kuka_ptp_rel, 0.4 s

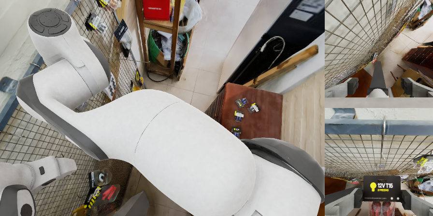R joints 19 4 3 -110 12 132 14, 578 35 601, 23 26 -94, 74 -67 0, 57. L joints 1 -38 -1 -160 -1 119 44, 319 231 492, -5 -1 -100, 4 -100 1, 78. Camera 201 -113 1108, 29 -14 -95, -44 -90 0

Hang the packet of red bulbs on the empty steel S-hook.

R: PTP_REL {A1 0.22, A2 2.26, A3 0.09, A4 2.85, A5 -0.39, A6 -0.51, A7 0.57}
R: GRIP(55.7)
